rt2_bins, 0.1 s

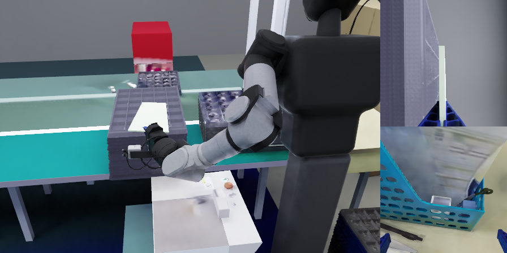R 444 -334 235, 79 19 -58, 26 -97 4, 103. L 77 594 251, 90 44 0, 0 0 100, 5. Camera -939 559 813, 87 -11 -48, -13 -99 0

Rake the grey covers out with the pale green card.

0 128 128 128 128 128 128 0 128 128 127 128 128 128 255
